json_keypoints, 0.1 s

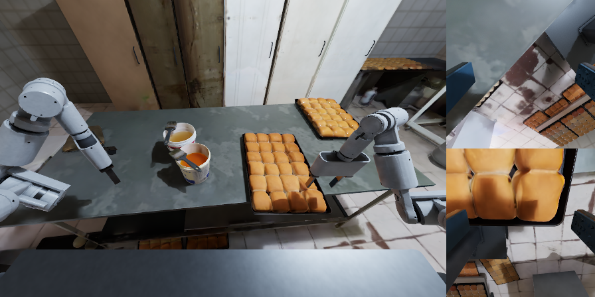R 409 -418 176, 1 0 -100, 1 -100 0, 94. L 404 428 261, -7 0 -100, -67 -74 5, 94. Base. Camera 60 0 743, 71 0 -71, 0 -100 0
{"right": {"points": [407.7, -418.4, 296.2, 408.9, -360.9, 176.4, 409.5, -474.9, 176.0]}, "left": {"points": [412.3, 428.8, 381.1, 365.8, 386.1, 264.2, 442.0, 470.7, 258.6]}, "base": [0.0, 0.0, 0.000]}

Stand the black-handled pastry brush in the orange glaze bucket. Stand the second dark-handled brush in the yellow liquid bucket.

{"right": {"points": [407.5, -418.5, 296.2, 408.7, -361.1, 176.4, 409.2, -475.1, 176.0]}, "left": {"points": [412.4, 428.8, 381.0, 365.9, 386.2, 264.1, 442.1, 470.8, 258.5]}, "base": [5.0, 8.8, -0.006]}
